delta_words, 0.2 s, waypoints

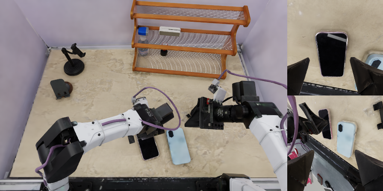R 181 648 226, -66 70 27, 75 65 13, 91. L -11 754 220, -11 94 31, 96 2 29, 92. Camera 802, -2 88 48, 100 2 0

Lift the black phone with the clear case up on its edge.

R open 1 L right 2 down 17 near 3 tipaway 0 close 1
